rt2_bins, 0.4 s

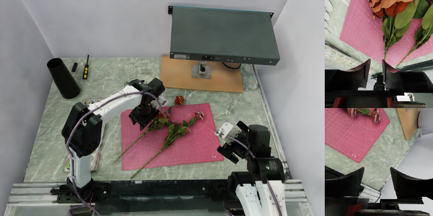R 164 -307 137, 70 15 -70, 63 -60 49, 86. L 272 88 80, 10 2 -100, -66 -75 -8, 37. Camera -170 6 949, 52 -2 -85, -2 -100 1

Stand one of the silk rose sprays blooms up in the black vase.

0 128 128 128 128 128 128 0 130 115 124 126 134 129 148
